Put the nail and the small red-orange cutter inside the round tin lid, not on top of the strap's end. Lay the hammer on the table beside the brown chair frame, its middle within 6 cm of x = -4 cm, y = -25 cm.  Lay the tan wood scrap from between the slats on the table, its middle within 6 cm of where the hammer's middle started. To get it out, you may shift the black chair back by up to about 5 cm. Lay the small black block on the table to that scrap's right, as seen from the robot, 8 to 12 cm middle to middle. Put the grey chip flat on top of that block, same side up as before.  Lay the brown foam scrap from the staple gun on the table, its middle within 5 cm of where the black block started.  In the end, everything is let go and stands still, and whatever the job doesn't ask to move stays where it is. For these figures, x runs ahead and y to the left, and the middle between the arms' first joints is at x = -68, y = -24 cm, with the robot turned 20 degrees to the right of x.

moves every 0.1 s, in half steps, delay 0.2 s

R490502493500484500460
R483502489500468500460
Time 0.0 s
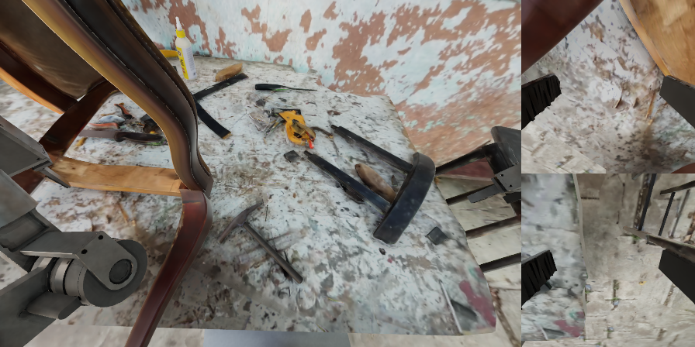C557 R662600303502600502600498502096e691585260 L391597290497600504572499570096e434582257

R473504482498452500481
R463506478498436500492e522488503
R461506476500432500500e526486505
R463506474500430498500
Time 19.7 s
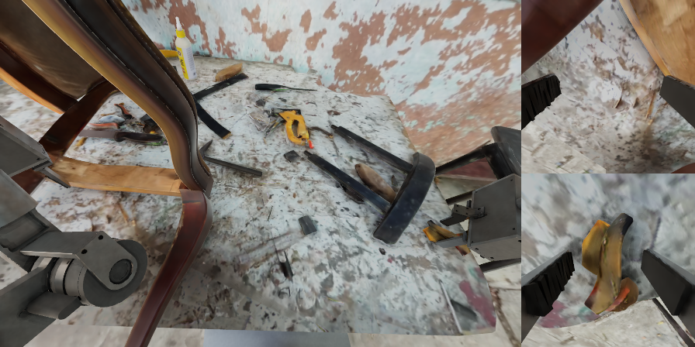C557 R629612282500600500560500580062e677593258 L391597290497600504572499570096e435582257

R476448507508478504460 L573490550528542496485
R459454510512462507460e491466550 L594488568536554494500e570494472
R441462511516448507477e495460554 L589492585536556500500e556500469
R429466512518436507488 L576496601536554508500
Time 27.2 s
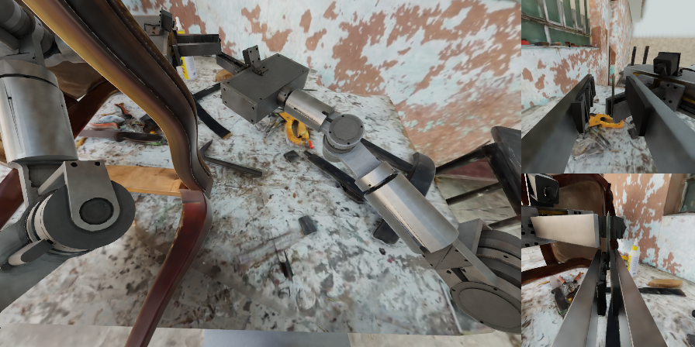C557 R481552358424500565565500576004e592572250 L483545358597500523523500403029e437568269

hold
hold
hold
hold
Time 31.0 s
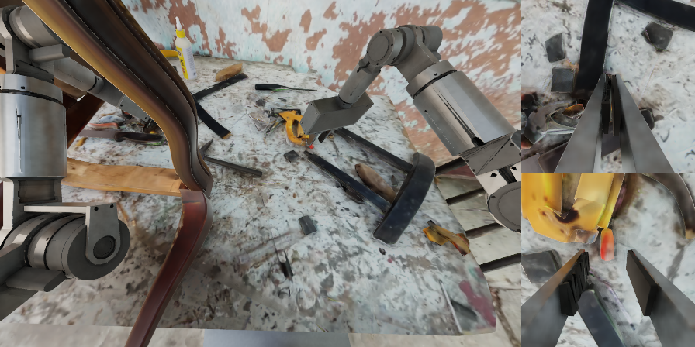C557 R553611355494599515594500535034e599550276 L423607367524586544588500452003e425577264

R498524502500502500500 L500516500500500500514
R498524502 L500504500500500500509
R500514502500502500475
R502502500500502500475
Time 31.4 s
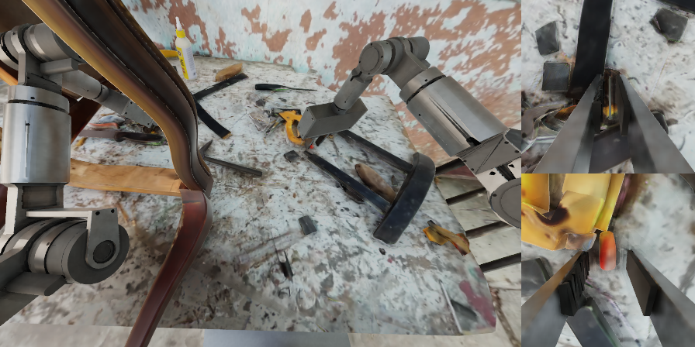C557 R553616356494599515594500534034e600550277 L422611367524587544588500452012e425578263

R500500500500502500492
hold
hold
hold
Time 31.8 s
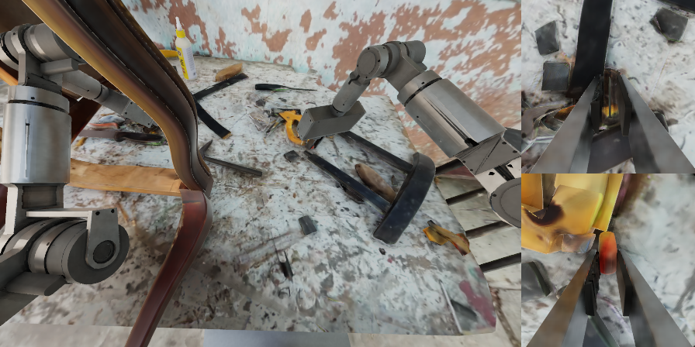C557 R553617356494599515595500533014e600550277 L422612367524587544588500452012e425578263

R500482498500500500505 L504480494500500498500
R498462496502498500500 L509458490502498496500
R476448499516494509500 L530460496509492480523
R454440501525492517500 L550470499514488467523
R438436500531488522500 L572464496521492457505
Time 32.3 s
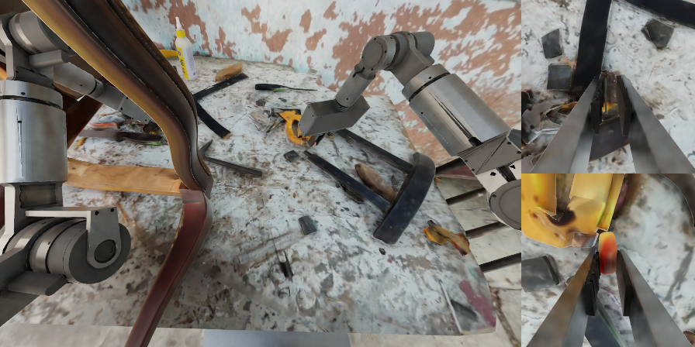C557 R552611356493598518594501534014e599551275 L424606366527585546588498453021e427578263

R428430502537486526500 L588454495527494449500
R424430502539486526500 L587438491528510458500
R424430502541486526500e503552456 L583424487530526470500
R424430502541484526500e514552465 L577414488531532476500
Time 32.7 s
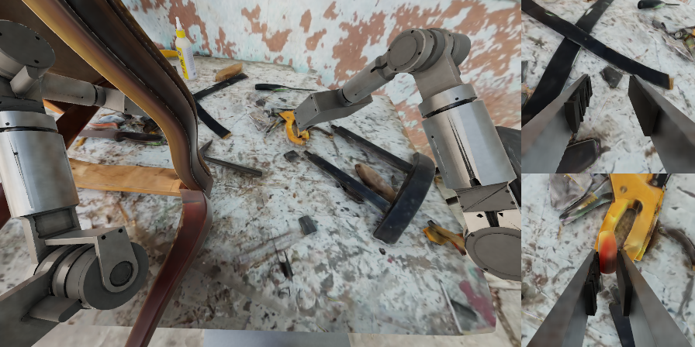C557 R538596357473588540590507543014e594563263 L440596366550562560586477454035e435583256

R426434504539486526500 L573410488531536480500
R426438502537486526500 L569410488531536482500
R424438500539484524500 L569410488531536480500
R422440499539486524500e527532492 L569412488531536480500
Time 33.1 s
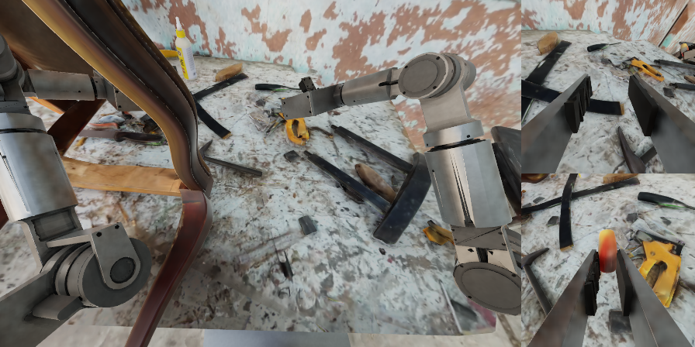C557 R521580358451563560582510556014e596572254 L458577363574537556565477428035e437582256

R420438501539486526500e532528504 L571408488533536482500
R426442504537486524500 L565414490531534484500
R424440502537486524500 L561420489527534484500
R430446502535486524500 L545440493519524487500
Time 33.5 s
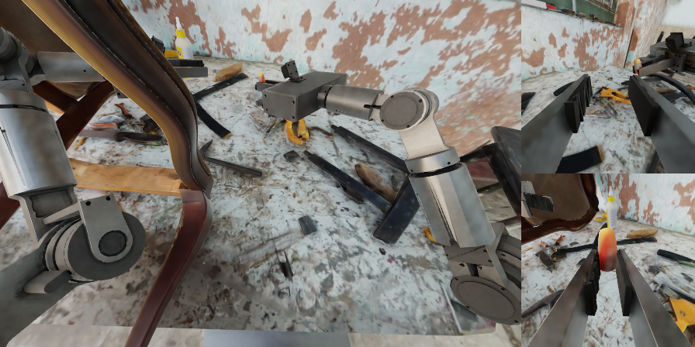C557 R503564359434531568573507568014e600578252 L474557360592512538539490409035e437575263

R438454502529488520500e531490552 L528460496513514491500
R450472501519494511500 L514480497506508496500
R462490498510498503500 L502494500
R466496492
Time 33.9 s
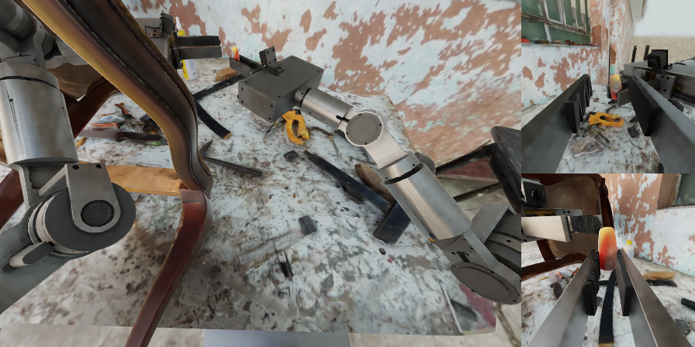C557 R488553359425502566566502575014e603577258 L483546358597500523523499403035e436569269

R468498492
R482500495
hold
hold
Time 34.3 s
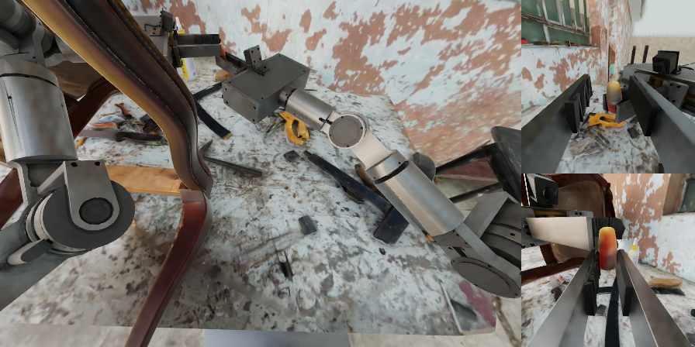C557 R482552358424500565565500576014e601574260 L483546358597500523523500403035e436568269

hold
L500500500500500500475
L502500500500500500475
L500500502502500500492
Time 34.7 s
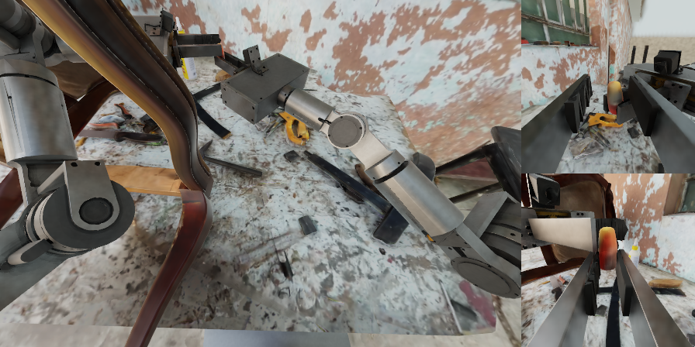C557 R481552358424500565565500576014e601574260 L483546358597500522522500403027e436568269

hold
hold
hold
L500500502500498500505
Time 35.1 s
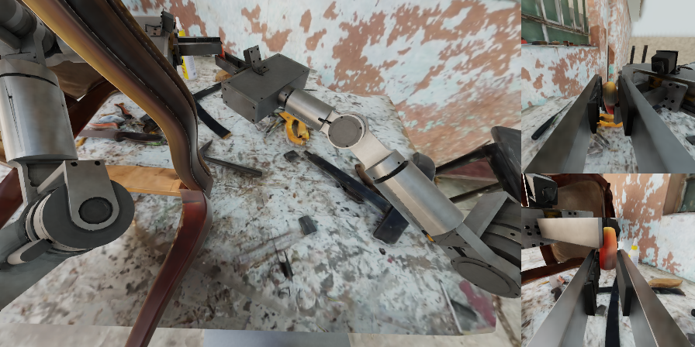C557 R482552358425500566566500575014e601574260 L483546358598500522522500402015e436568269

R500500500500500500515 L500500502500498500507
R500500498500500500515
hold
hold
R521506483
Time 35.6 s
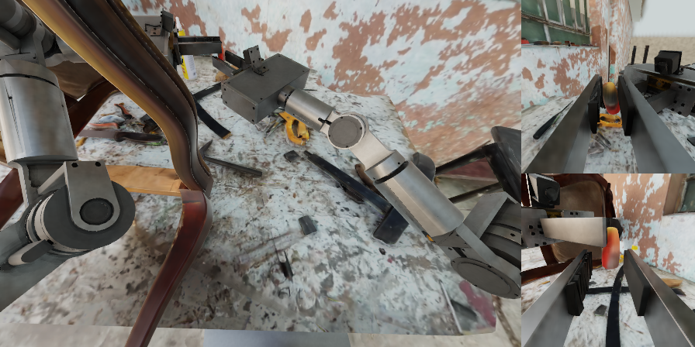C557 R481552358424500566566500576029e601575259 L483546358597500523523500403014e436568269

R540512468
R574532466485502487540 L488516501496494502500
R602546466469506474540 L476530505490488505500
R614548477462510472520 L459552508481480511500
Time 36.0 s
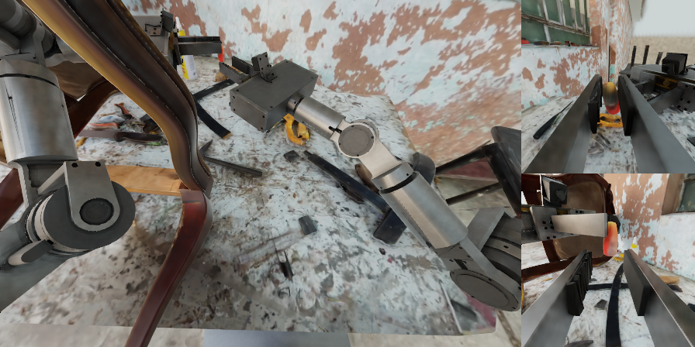C557 R488554353424503565565500576041e603580254 L482546358597501524524499403014e436569268

R613550479460508468505e513502511 L447568509475472515500
R613546481462508466500e524494541 L443576509473470516500
R615546483462510464500 L439580511471468516500
R617546479462510466500 L435582510471466516500
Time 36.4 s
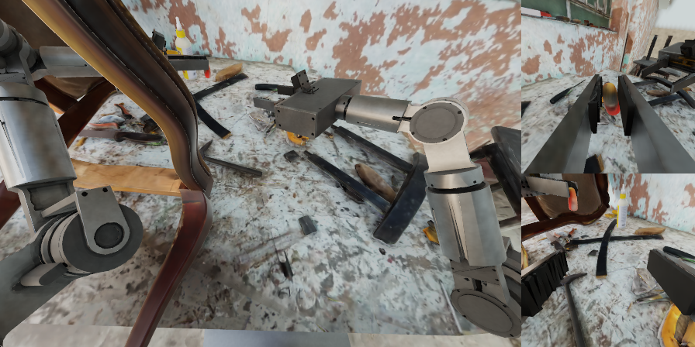C557 R512566346433541562570505572074e603583248 L472558360591514540541488410014e437575263

R613542481464508470500 L437580508473468516500
R613544479466508470500e529480552 L437580508471468516500
R616544475468508470500e533484550 L435580510471466516500
R614544477470506472500 L437578510471470518500
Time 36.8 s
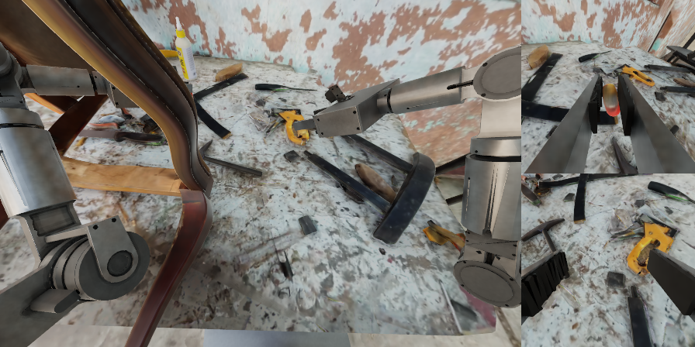C557 R537578340452574548575506566074e606579258 L458577363575536556565477428014e437581257

R614546473470506472500 L435580508471472522500
R616546471471508474500 L431572508468482532500
R616546471471506474500 L431566508466492540500
R616548471469506474500 L439544509467506544500
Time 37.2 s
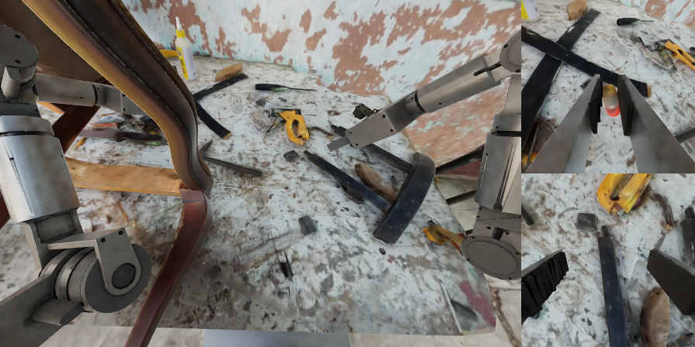C557 R562588334472592529579504561074e613577266 L443594365553561559583475450014e435582256

R612546470471506474500 L452526505470518542500
R600546474475506477500 L457512508476520539500
R589546477479506479500 L462510504478520537500
R551546487489502489500 L474506502485514525500
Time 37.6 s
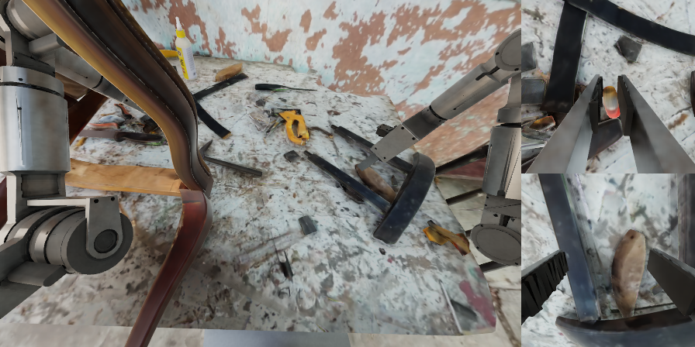C557 R587598327492599508582502557074e622578271 L431604366532587538585491448014e427573267

R516546497496502498500 L484502503489510515507
R506526498 L492500502496506508500
R502506498
hold
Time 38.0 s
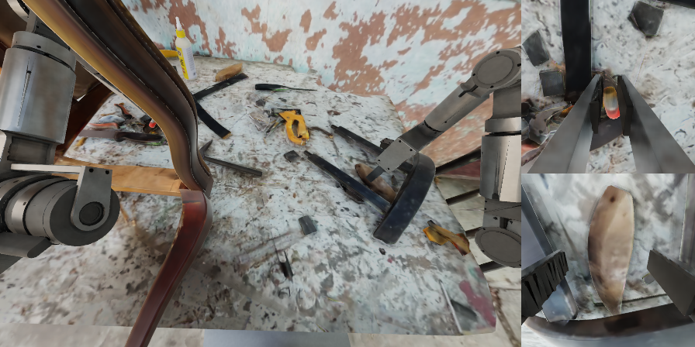C557 R596608324499600501583500555074e628581270 L426606366519595525580500440013e424564274

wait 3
R500514504500508500500 L496516504
R500526508500518500500 L492532508
R498530504498512500500 L494534504
R498530500 L498528500
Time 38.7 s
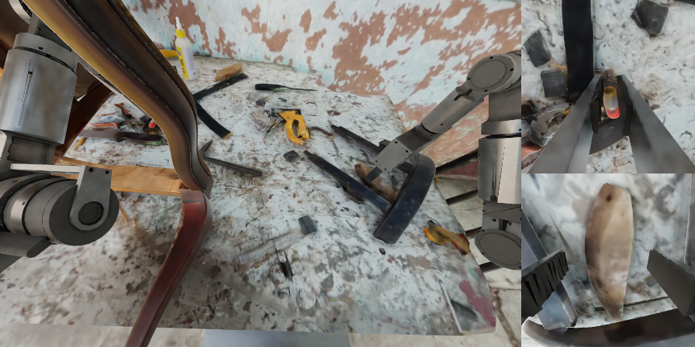C557 R596610325500600501586500551074e628582269 L425608367519595525580500440013e423564274

R500528498 L498514498500500500514
R500526498 L500504498500500500510
R502516500500500500460
R502506500500500500460
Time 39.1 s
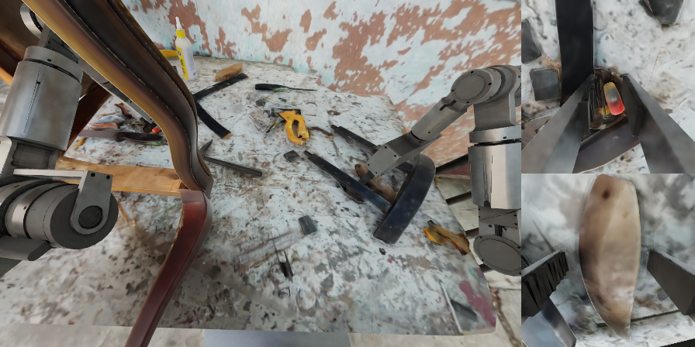C557 R596617325500600500588500548074e628584267 L425612367519595525580500440024e422566273

R500500500500500500460
R500500500500500500460
R500500500500500500460
hold
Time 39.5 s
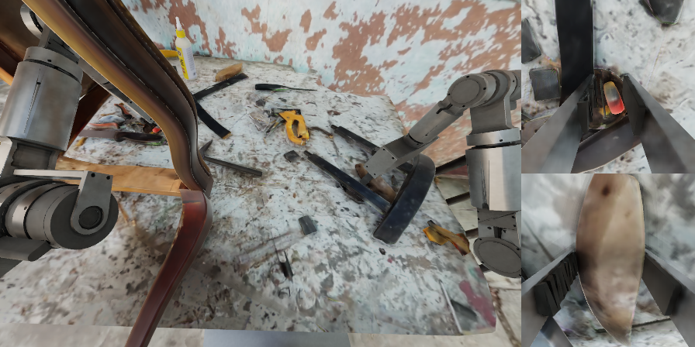C557 R596618325500600500588500548054e628584267 L425612367519595525580500440024e423566273

R492494508 L500476496500498500500
R485490517 L500454492
R470492536 L497452484508482498521
R455494551 L493456476514466497521
R451492553 L495476476512470497505
